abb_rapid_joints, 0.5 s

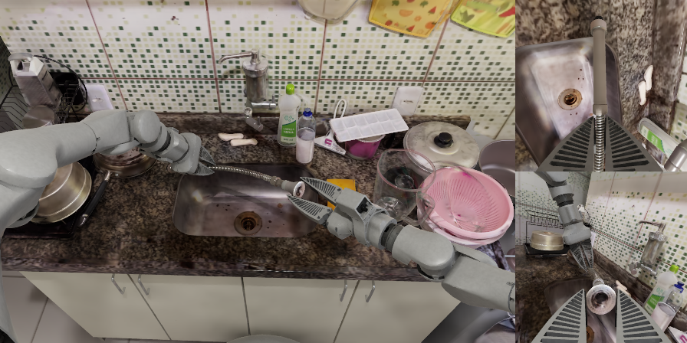R joints -34 -70 -81 -100 41 23 2, 558 -87 231, 64 72 -27, 77 -59 25, 45. L joints -14 29 130 -52 142 7 28, 707 155 132, 37 -34 -86, 89 -13 44, 14. Camera -15 -29 1030, 62 4 -79, 3 -100 -3
T_ROB_R: MoveAbsJ [-33.9,-69.7,-81.4,-99.9,41.5,23.0,2.4], vmax, fine, tool0;
T_ROB_R: g_MoveTo 44.9;
T_ROB_L: MoveAbsJ [-14.5,29.3,129.7,-51.8,141.8,7.4,28.5], vmax, fine, tool0;
T_ROB_L: g_MoveTo 14.0;

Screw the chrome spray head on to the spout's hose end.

T_ROB_R: MoveAbsJ [-34.1,-71.8,-80.0,-105.9,84.4,11.6,12.7], vmax, fine, tool0;
T_ROB_R: g_MoveTo 44.2;
T_ROB_L: MoveAbsJ [-14.5,29.3,129.7,-51.8,141.8,7.3,28.5], vmax, fine, tool0;
T_ROB_L: g_MoveTo 0.0;
